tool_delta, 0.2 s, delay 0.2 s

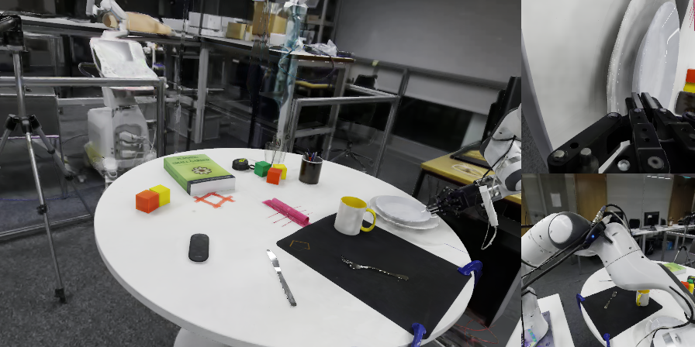R 679 506 1095, -82 57 10, -56 -82 7, 5. Camera 547, 5 38 92, 99 -13 0

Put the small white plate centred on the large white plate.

R500500503500500500514
